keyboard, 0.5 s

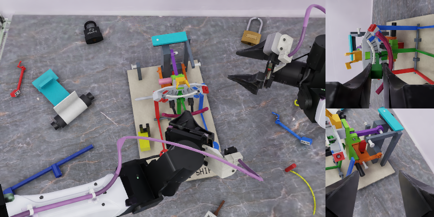R 172 657 423, -92 11 37, 34 -24 91, 60. L 54 674 288, 48 37 79, 7 89 -46, 15. Camera 868, -1 91 42, 100 1 0

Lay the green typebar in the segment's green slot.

L> f6 w1 x15
